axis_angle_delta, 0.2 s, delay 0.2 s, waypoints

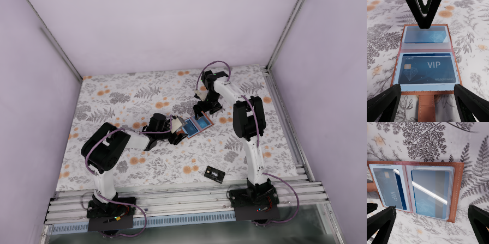R 406 -137 49, -12 23 -96, 44 -86 -27, 92. L 341 -18 25, 38 -74 -55, -89 -46 1, 70. Camera -119 -12 912, 50 -1 -87, -7 -100 -2

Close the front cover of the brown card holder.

right position: -0.3 0.1 -2.4; rotation: -0.94 0.21 0.28 0.9; gripper: 9.3
left position: 0.2 0.1 -1.1; rotation: 0.48 0.86 -0.17 0.6; gripper: 7.0
